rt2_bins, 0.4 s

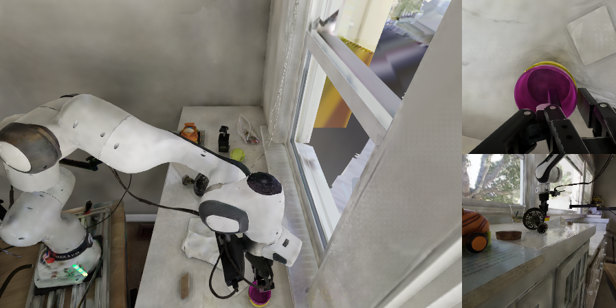R 537 -372 46, -3 -16 -99, 10 98 -17, 25. Camera 375 -617 753, 24 71 -66, 95 -32 0

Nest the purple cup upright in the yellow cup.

0 129 138 163 132 120 136 184
